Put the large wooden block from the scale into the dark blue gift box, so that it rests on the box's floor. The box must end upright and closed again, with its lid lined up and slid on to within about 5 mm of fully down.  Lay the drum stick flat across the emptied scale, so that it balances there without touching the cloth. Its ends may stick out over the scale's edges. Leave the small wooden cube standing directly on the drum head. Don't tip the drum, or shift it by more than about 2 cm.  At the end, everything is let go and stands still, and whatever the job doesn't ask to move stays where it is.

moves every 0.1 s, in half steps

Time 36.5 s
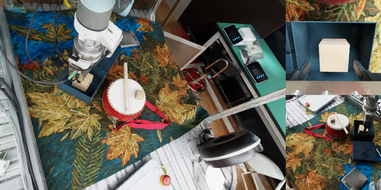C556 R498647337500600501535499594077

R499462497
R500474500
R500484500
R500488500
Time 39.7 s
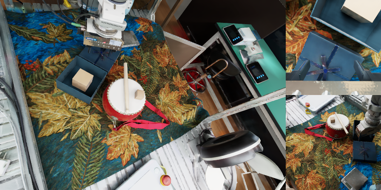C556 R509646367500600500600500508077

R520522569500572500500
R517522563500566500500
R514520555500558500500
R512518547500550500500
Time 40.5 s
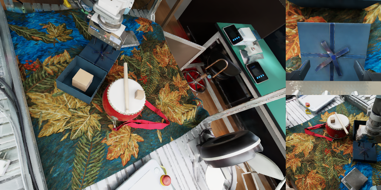C556 R512650378500600500594500466077

R501504507
R500502504
hold
hold
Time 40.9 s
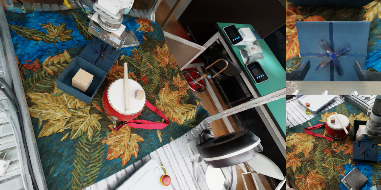C556 R513650379500600500594500465077

hold
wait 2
R500512500502500501460
R500524500502500501460
R501536498500500500465
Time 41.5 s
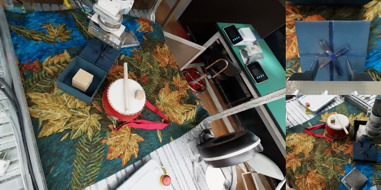C556 R512651379500600500594500465042

R501544498500500500485
R501540498500500500495
R501534498
R501528498
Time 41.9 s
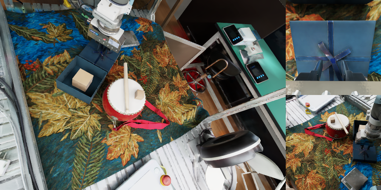C556 R512656379500600500594500465032

R500522500
R500516500
R500512500
R500508500
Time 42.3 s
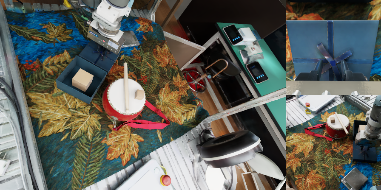C556 R512658379500600500594500465032

R501506498
R501504498
R501502498500500500468
R501502498500500500468
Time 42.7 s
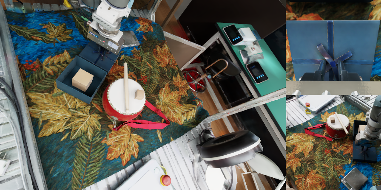C556 R512659379500600500594500465015

R500500500500500500479
R500500500500500500491
R500500500500500500491
R500500500500500500491
R500488500
R500476500
R500464500
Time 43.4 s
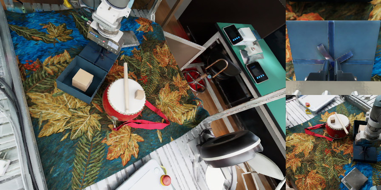C556 R513658379500600501594501465009

R501454498
R501448498
R501448498
R500448500
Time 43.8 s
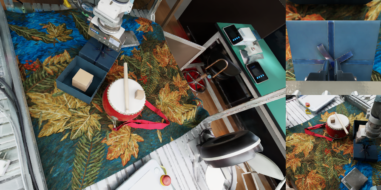C556 R513653379500600501594501465009

R500448500
R500448500
R499446497
R499446497
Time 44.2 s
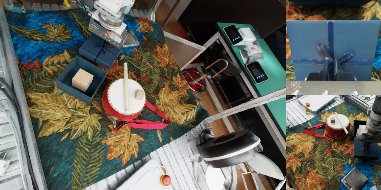C556 R513647379500600501594501465009

R499446497
R501446498
R500448500
R500460500
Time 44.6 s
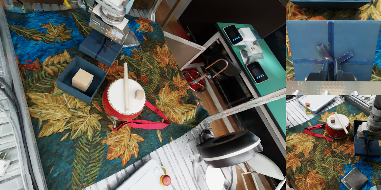C556 R513641379500600501594501465009

R500472500
R500482500
R501488498
R501494498
